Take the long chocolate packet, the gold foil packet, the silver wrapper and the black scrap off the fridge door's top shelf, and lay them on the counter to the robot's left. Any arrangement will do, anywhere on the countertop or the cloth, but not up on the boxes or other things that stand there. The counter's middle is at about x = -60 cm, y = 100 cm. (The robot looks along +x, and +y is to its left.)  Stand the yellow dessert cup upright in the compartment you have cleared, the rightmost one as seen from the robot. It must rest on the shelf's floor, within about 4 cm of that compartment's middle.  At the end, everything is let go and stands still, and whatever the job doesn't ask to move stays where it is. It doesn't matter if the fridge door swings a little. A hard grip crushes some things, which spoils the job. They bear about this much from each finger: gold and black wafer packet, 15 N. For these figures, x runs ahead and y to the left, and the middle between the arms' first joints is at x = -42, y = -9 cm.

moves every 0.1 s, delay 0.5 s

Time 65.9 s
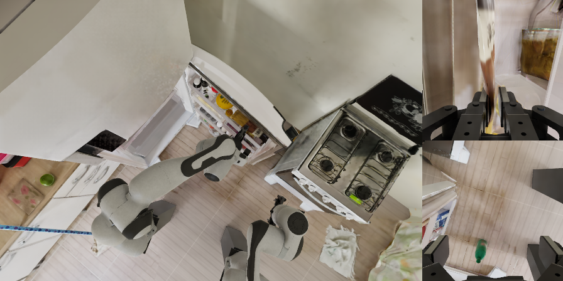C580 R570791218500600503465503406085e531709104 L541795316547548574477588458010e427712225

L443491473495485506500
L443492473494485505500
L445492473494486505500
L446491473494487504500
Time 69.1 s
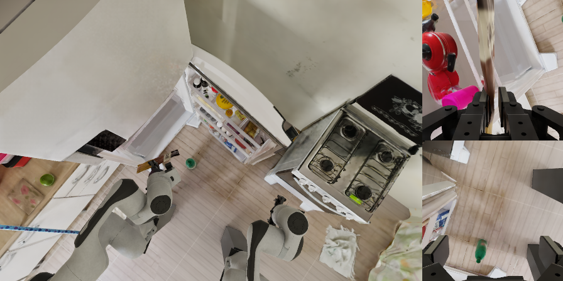C580 R570791218500600503465503406085e531709104 L433782267474585545538552423010e370721148

L459489478499502496500
L457490479500502496500
L456490480500502496500
L456491481501502497500
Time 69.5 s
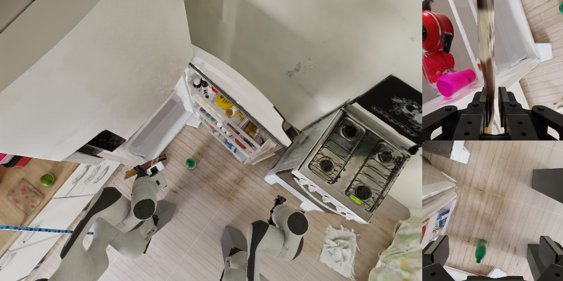C580 R570791218500600503465503406085e531709104 L420779260473587541542549424010e363733140

L454492483501502497500
L453493484502502498500
L453493485502502498500
L452495485502502498500
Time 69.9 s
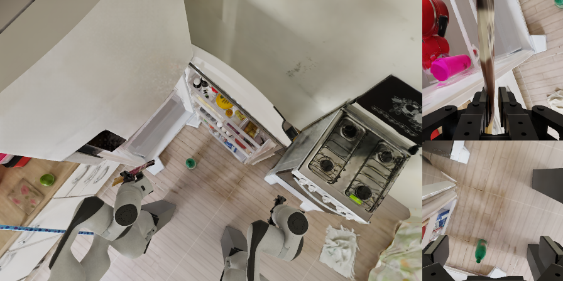C580 R570791218500600503465503406085e531709104 L408776253474589537545545423010e358746133

L452496485502502498500
L452497486502502498500
L452498487502502498500
L451498487502502498500e564531465
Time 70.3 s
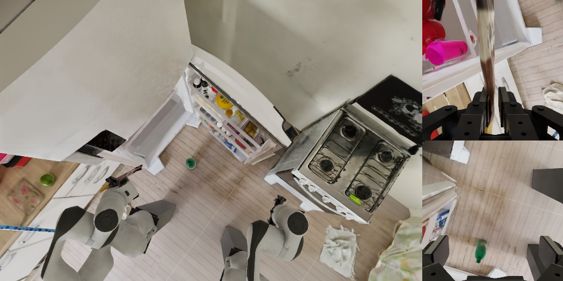C580 R570791218500600503465503406085e531709104 L395774246475590535547543423010e357760127

L450499487e583520462
L447500488
L450502491503501500500
L454505494503502500500
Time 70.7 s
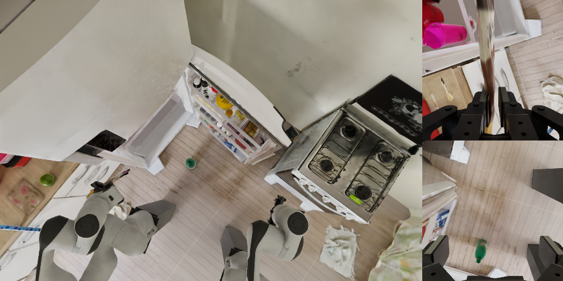C580 R570791218500600503465503406085e531709104 L381774241476591533549541423010e362771122

L455509498504503500500e545504492
L454512502504504501500e537501495
L454513502504503501500
L452516502504503502500
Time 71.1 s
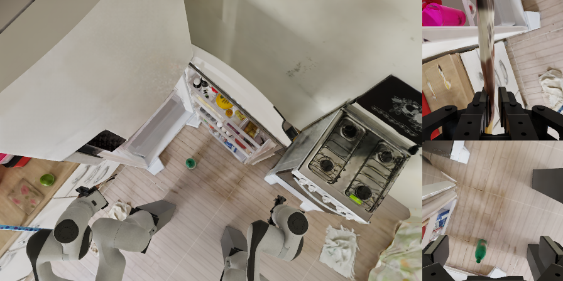C580 R570791218500600503465503406085e531709104 L366775235477592531551539423010e379776114

L452517503504502502500e534486500
L453518505504503503500e536479501
L451520503504501504500
L449522500503500505500
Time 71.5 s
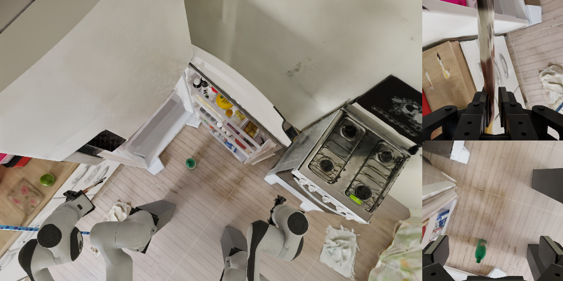C580 R570791218500600503465503406085e531709104 L354778232478592532552539424010e394777111

L450522500503500504500e528467506
L451521502504500504500e523464507
L450522501505499505500
L448522499504499505500
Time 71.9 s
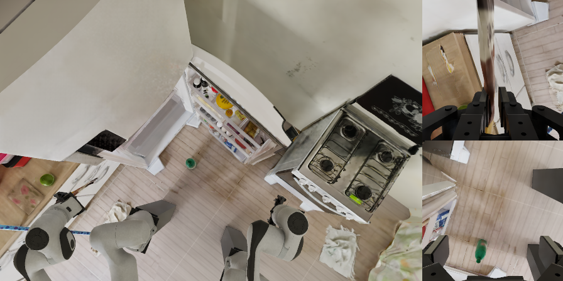C580 R570791218500600503465503406085e531709104 L341783232478591535551541425010e401776111

L449523499504499506500e504466508
L448521499505499506500e497467508
L447520498505498506500
L446521495505497506500
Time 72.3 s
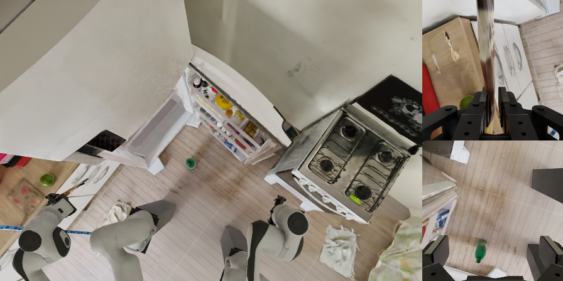C580 R570791218500600503465503406085e531709104 L328790230475589538552545428010e408770112

L445521495505497506500
L446520496505497506500
L446520498505497507500
L446520500505497507500
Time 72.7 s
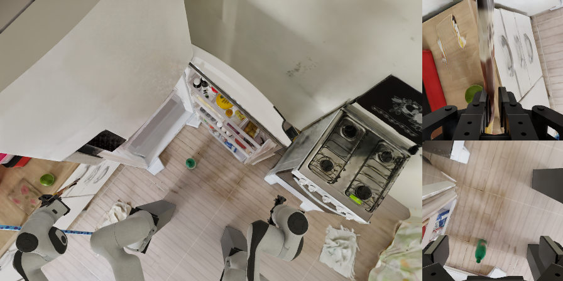C580 R570791218500600503465503406085e531709104 L316797230471586541553550431010e409763114

L446520502506497507500
L446520502506496507500
L445520502506496507500
L446520502506495507500
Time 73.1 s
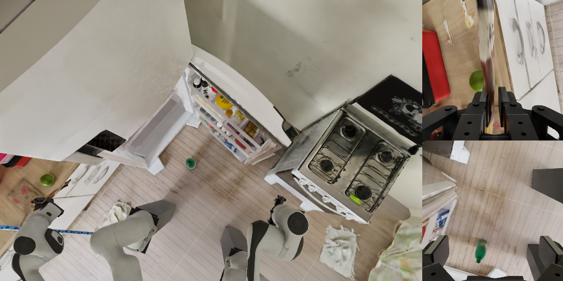C580 R570791218500600503465503406085e531709104 L303804227465583543554555436010e406759114

L446520501507495507500
L446521501507495507500
L447521501507495508500
L447521501507495508500
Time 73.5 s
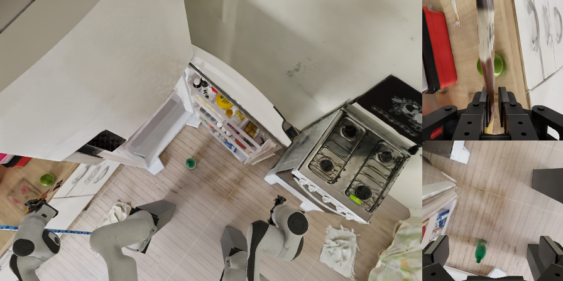C580 R570791218500600503465503406085e531709104 L289810225459579545553561441010e397758115

L448521502507495508500
L449521502508496508500
L449521503508496508500
L449523503509496508500
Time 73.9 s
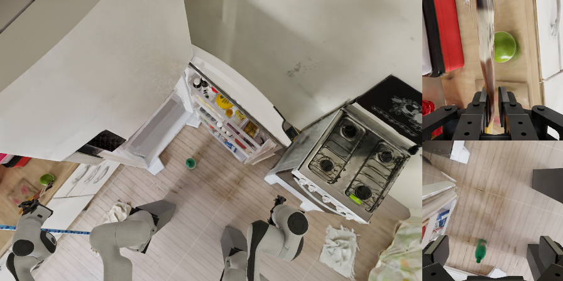C580 R570791218500600503465503406085e531709104 L276817224452574547553567448010e387760115

L450524504509496508500
L450525505510496509500e463541509
L451527506510496509500e463540512
L452528506509496509500
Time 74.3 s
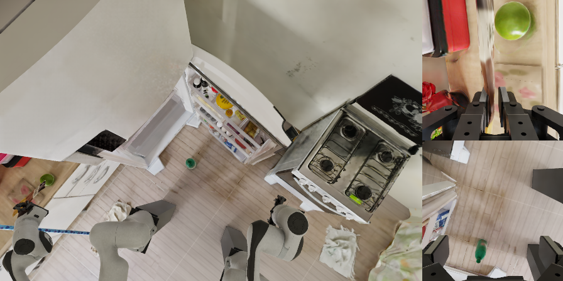C580 R570791218500600503465503406085e531709104 L263824221445570546551572453010e378766116

L453530505508497508500
L454531505508497508500e466541517
L457532505508498508500e468538518
L468525506506499507500
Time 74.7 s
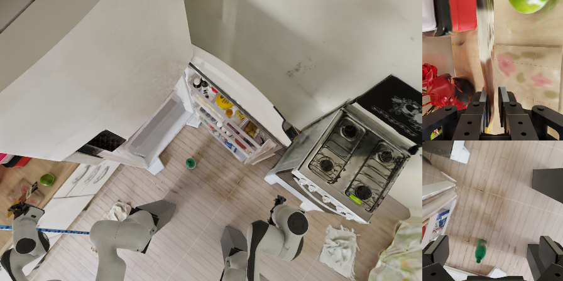C580 R570791218500600503465503406085e531709104 L250831220437563546549578460010e370775117

L475524507505500506500
L480522508504500505500e479517514
L484522507504501505500e480512514
L486521507504501504500
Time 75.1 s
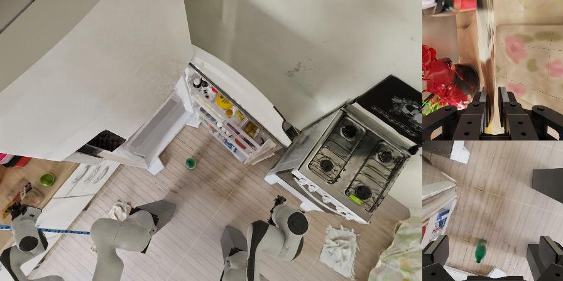C580 R570791218500600503465503406085e531709104 L238839218431557545546582467010e363783120

L490515507503502503500
L493513507502502503500e485500510
L496513507502503503500e486498510
L498511507501503502500
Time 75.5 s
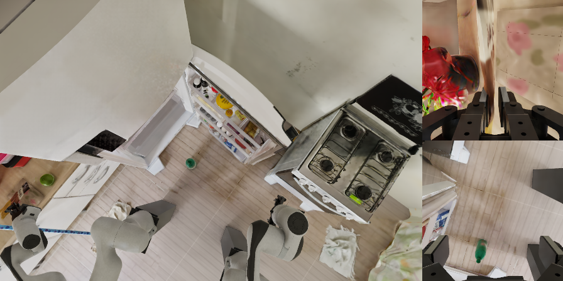C580 R570791218500600503465503406085e531709104 L232845218428553544544585470010e358789123

L499512506501503501500
L499512505500503501500
L500512505500503502500
L500514505500503502500
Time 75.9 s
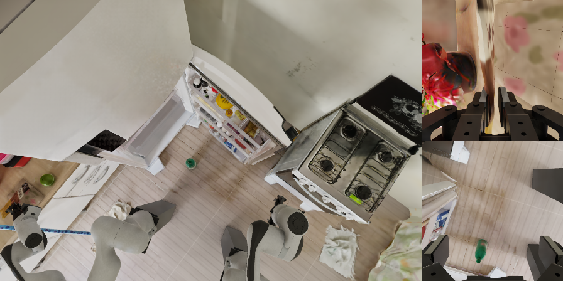C580 R570791218500600503465503406085e531709104 L230848218427551544543586472010e355790125

L500511506500503502500e490497507
L500509507501504502500e490497507
L500507507501504502500
L500505507500504501500
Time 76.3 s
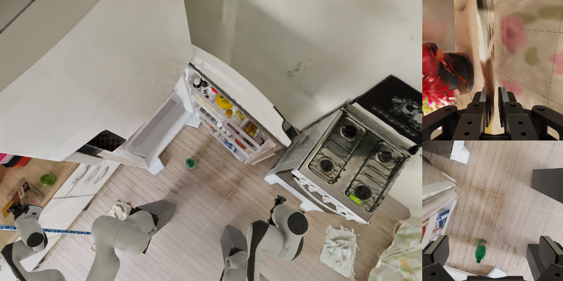C580 R570791218500600503465503406085e531709104 L230851218427552544544586472010e354790126

L500505506500503501500
L501504505500503501500
L501504504500503501500
L501503502
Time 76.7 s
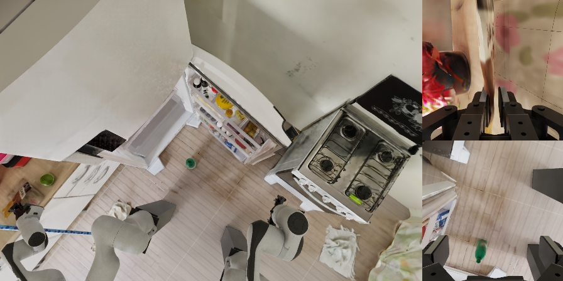C580 R570791218500600503465503406085e531709104 L229852218426551545543586473010e353791126

hold
hold
hold
hold
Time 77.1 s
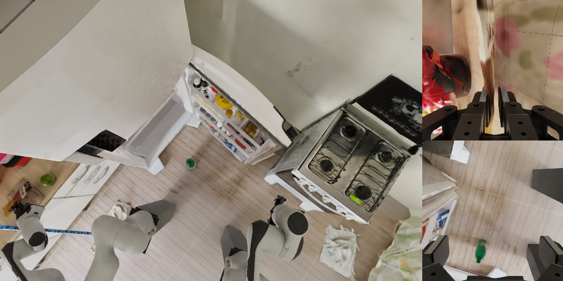C580 R570791218500600503465503406085e531709104 L230853220427550546542586472010e352790127

hold
hold
hold
L501505501500500500526
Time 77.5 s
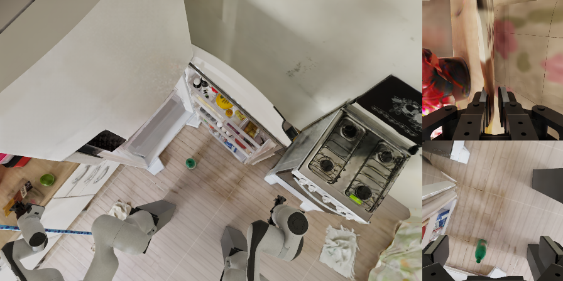C580 R570791218500600503465503406085e531709104 L229854220427550547541587472010e351790128

L501509501500500500526
L501512501500500500523
L501514500500500500514
L506510496501499500505
L511506492
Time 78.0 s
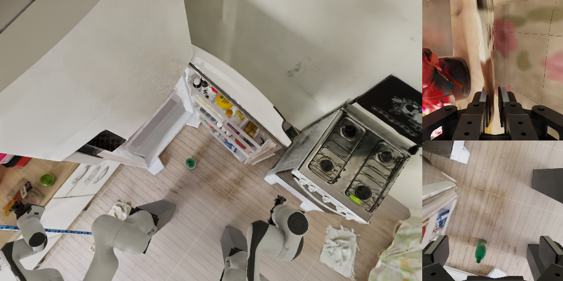C580 R570791218500600503465503406085e531709104 L229854219427550547541586471014e351790128

L517502488
L523500484
L526490483501497498500
L526480484500495495500
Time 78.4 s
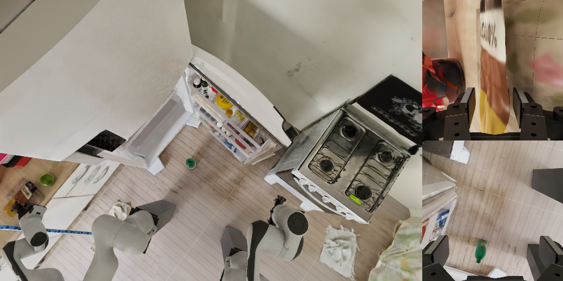C580 R570791218500600503465503406085e531709104 L231857219428551546542586470036e352790127

L526461485497491491500
L525444485493487487500
L520453488492489489500
L518470492492493491500
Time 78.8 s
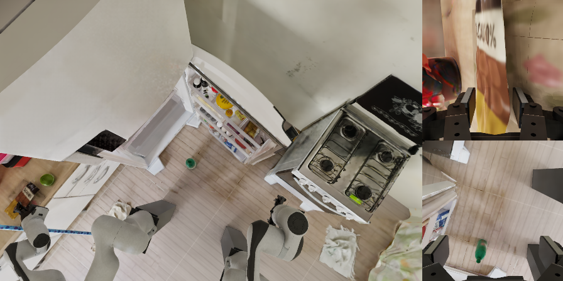C580 R570791218500600503465503406085e531709104 L234857216428551546542586471036e355788125

L516492493493496494500
L513504493495497495500
L509508494497497496500
L508508495498497496500
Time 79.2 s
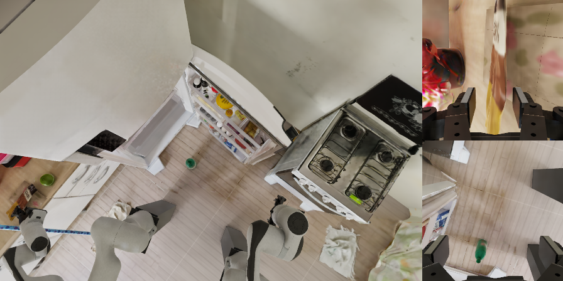C580 R570791218500600503465503406085e531709104 L238844213428555542550583475036e360779122

L507505497499498497500
L504501498
L502499498
L499497499
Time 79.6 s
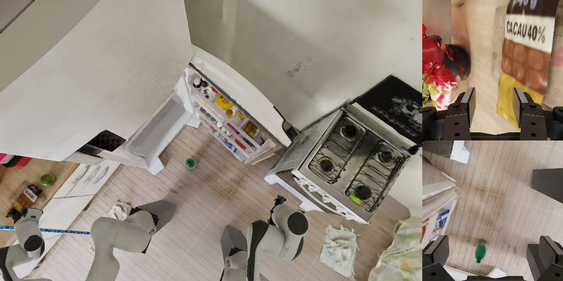C580 R570791218500600503465503406085e531709104 L241841212429560537553580472036e361767123

L498497500
L498496502
L498497502
L498498502
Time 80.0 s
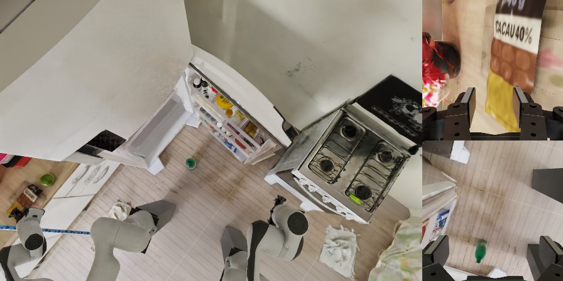C580 R570791218500600503465503406085e531709104 L243843211430562535556578473036e362767122

hold
hold
hold
L504509497501501500464
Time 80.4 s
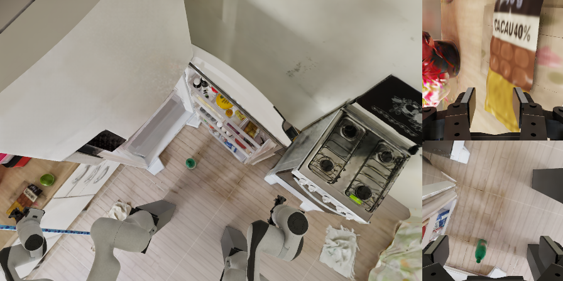C580 R570791218500600503465503406085e531709104 L243842211430562535555578472036e362767122

L508518494500501499464
L513526490500502499468
L516530488500503499477
L518531488500504500486
